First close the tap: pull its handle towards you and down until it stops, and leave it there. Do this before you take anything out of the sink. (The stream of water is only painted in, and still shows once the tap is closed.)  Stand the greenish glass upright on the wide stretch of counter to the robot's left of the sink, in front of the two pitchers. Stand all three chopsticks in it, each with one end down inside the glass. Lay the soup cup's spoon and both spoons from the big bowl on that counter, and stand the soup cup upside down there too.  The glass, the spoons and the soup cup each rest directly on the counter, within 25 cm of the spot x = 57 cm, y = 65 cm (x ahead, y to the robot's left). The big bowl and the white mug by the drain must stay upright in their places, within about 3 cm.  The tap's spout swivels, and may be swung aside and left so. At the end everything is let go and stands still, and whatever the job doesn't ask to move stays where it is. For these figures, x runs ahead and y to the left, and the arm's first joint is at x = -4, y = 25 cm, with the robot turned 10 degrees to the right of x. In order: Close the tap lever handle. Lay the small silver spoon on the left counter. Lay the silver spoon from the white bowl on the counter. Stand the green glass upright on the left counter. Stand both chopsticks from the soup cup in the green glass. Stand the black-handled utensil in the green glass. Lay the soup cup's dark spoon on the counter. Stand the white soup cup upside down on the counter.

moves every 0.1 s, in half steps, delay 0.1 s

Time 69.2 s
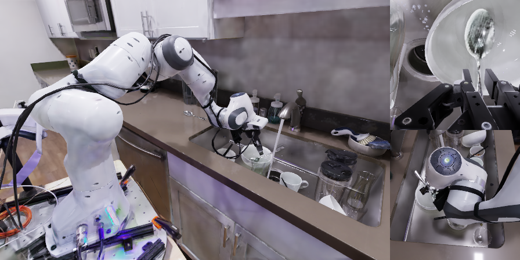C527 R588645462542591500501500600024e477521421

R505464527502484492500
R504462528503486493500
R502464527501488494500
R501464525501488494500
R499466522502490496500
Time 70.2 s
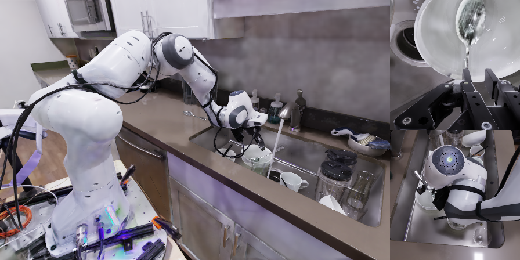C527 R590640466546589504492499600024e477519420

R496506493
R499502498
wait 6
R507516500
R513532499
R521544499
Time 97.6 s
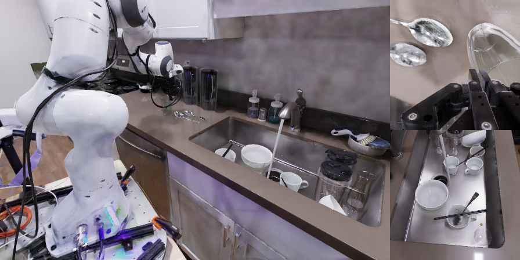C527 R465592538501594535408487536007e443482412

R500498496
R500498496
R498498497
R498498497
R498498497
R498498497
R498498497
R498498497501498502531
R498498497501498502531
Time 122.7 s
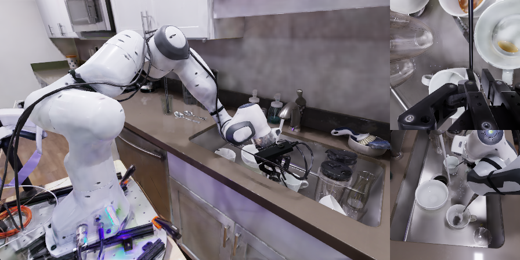C527 R592641406545586477412547505015e475517421

R522538498
R522532501
R522528501
R520526502
R515520502
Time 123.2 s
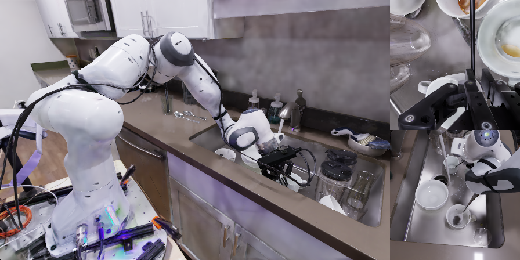C527 R595646404544587477411546506015e478521420

R512516504
R510512505
R509510506
R506510506
R505510504
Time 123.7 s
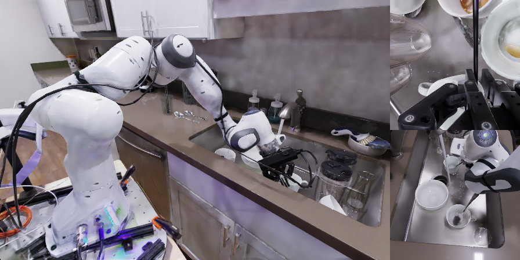C527 R596647404544587477412546506015e480522419

R504510502
R503506501
hold
hold
hold
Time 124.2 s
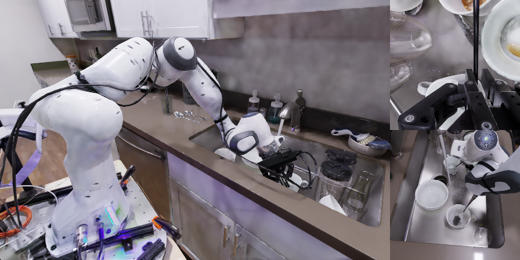C527 R596648404546586478412548505015e480524419

hold
hold
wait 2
R499498498500502500485
R499498498500500500485
R499498498500500500488
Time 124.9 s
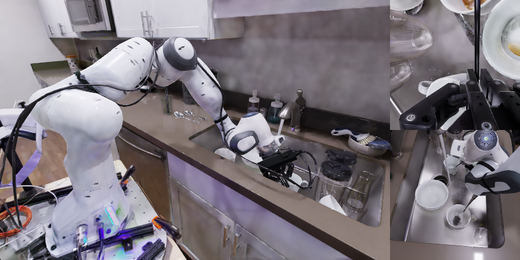C527 R597648404546586478413548505009e480524419

R497498499500502500495
R497498499498502501495
R497498499498500501495
R497498499
R497498499
R497498499
R497500499
R502480503
R504460507
R484436527504496502495
R459422547508490505495
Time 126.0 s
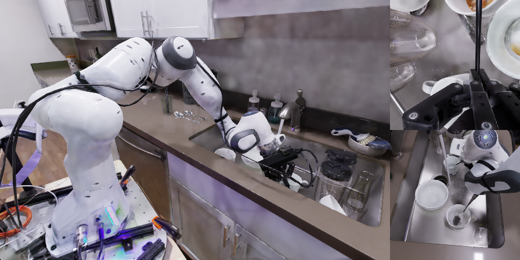C527 R598646405547585477413549504005e479522419

R417420571512482509495
R383420585516474511495
R359424595519470512495
R347424598519466512495
R343422596519464512495
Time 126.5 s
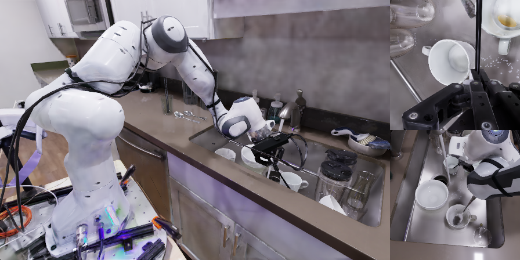C527 R587634419547588488412547498005e473507418

R343420593520464509495
R345418592520464509495
R350416591519464507495
R352414592519464507495
R355412593519464507495
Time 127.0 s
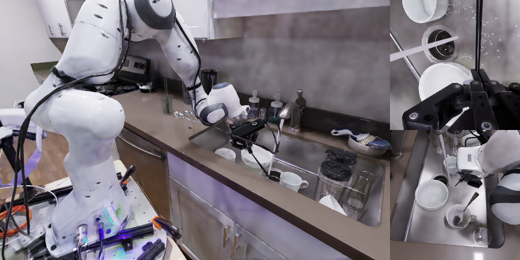C527 R562624438542591507411542485005e464487408

R357412596518466506495
R358410598518466506495
R359410599517466504495
R359412602517468504495
R361412603515468505495
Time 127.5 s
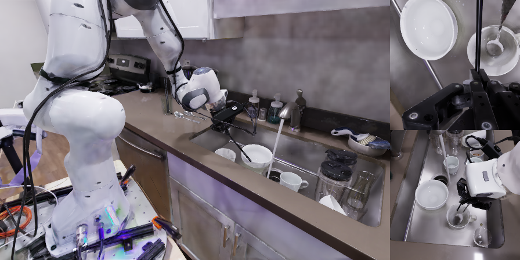C527 R538610460535591524413541472005e455475398

R361414603516468507495
R361416603516470507495
R361416603517472508495
R365416601515472509495
R366416602515474509495
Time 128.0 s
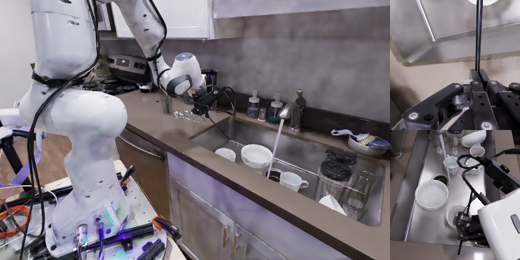C527 R514596482526588540419542459005e447468391

R370412602516478514495
R373408607516482518495
R378400607518488524495
R381394607517494532495
R383386603518502541495
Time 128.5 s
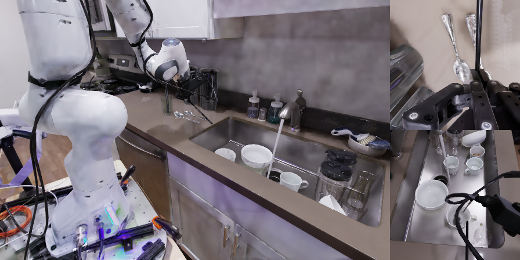C527 R490581502512585551422539452005e442465385

R385378602518508548495
R390374596519514554495
R396372591518518559495
R413388576516520556495
R429404563513520551495
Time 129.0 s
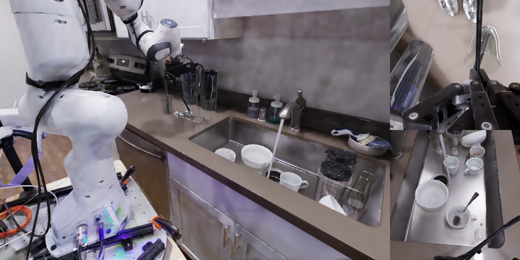C527 R470559519490580560410519460005e439464382

R447430547508516540495
R458448535506514532495
R472468522504510521495
R481482514502506515495
R486490508502504511495
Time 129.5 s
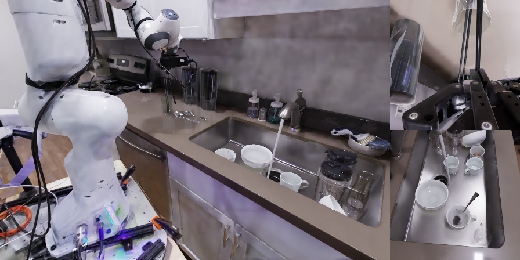C527 R463548526481574564405503468005e438463381

R488494507503502508495
R490494506501502506495
R490494506501502506495
R493494507
R494496506
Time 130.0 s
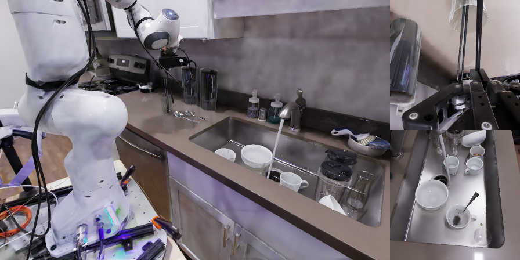C527 R462548526479573565405500469005e438463381

R498498504
hold
hold
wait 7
R493494519506500501495
R484484538511500503495
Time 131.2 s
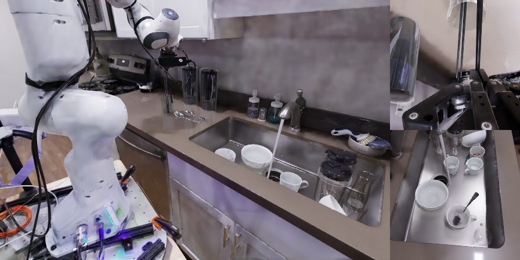C527 R461547527478573565405499470005e438463382

R470470566521498503495
R465462588528498504495
R464458600532500502495
R465458607532500502495
R465464611533500500495
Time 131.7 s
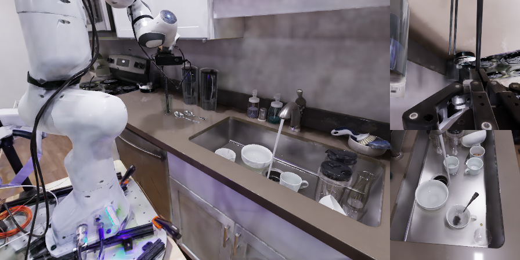C527 R454540538473562574405497469005e438465386

R467470613533502500495
R479508591528502499495
R489546570520504497495
R504576545511504495495
R514592527505504492495
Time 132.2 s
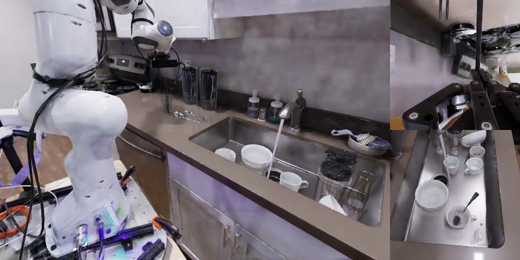C527 R446539553470548583405497468005e439470397

R519594516502504492495
R520592509502504492495
R520588506502502492495
R519586504502502492495
R518574506502502492495
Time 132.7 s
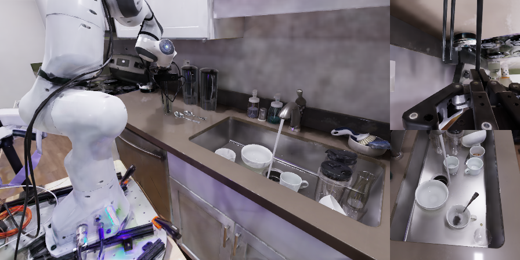C527 R446556555471547583405497468005e442476404

R515560505502502492495
R510538505500500493495
R509518504501500494495
R509506504501500494495
R510502501501500494495
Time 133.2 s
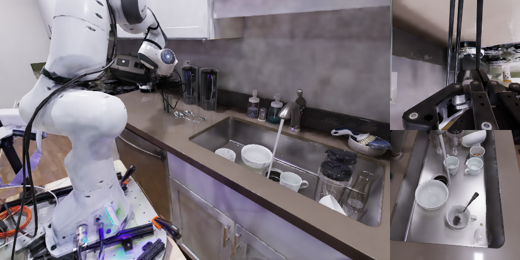C527 R447565556472547584405498469005e443479408

R509502499501500494495
R508504497501500494495
R508504497
R505506497
R503504498
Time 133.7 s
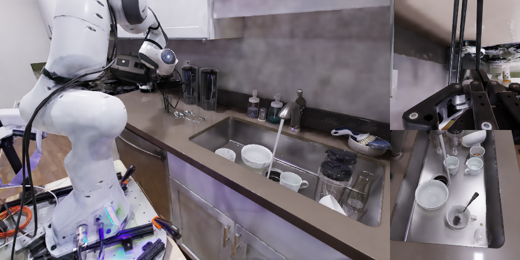C527 R448564556472546584405500468005e444479408

R501504497
hold
hold
hold
hold
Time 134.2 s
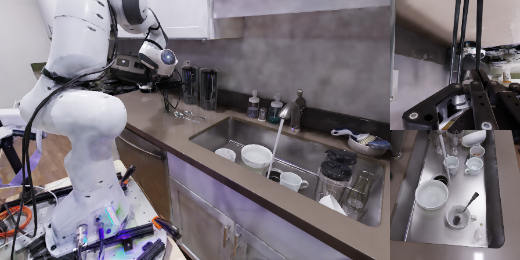C527 R448565556473547584405500469005e444479409

hold
R500500500500500500525
R500498500500500500525
R500498500500500500523
R500498500500500500514
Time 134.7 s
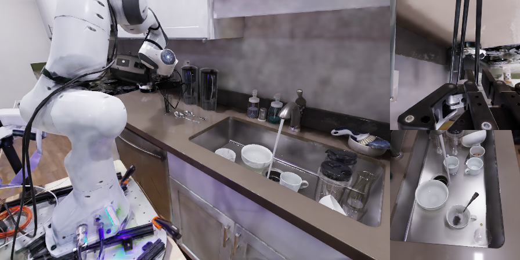C527 R448565556473547584405501469021e444479409

R500498500500500500505
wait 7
R504490481
R510480463
R527470426497500499500
R542462389494500499500
